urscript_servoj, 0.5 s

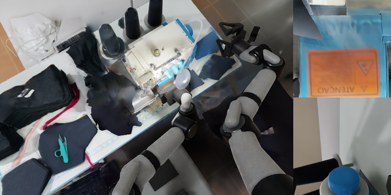R joints -31 7 85 -61 38 72 -8, 505 -536 127, 94 -1 -35, -35 0 -94, 86. L joints -44 -21 -92 -59 -90 13 -71, 467 -243 80, 79 -1 -61, 1 100 0, 85. Camera 320 -45 842, 18 -12 -98, -56 -83 0
servoj([-0.5376, 0.1272, 1.4752, -1.0662, 0.6587, 1.2596, -0.1395]) # right
rq_move(11) # right
servoj([-0.7718, -0.3621, -1.6102, -1.0211, -1.5739, 0.2279, -1.2338]) # left
rq_move(15) # left

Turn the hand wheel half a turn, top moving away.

rq_move(7) # right
servoj([-0.7966, -0.3331, -1.6138, -1.1011, -1.5660, 0.2379, -1.2825]) # left
rq_move(6) # left
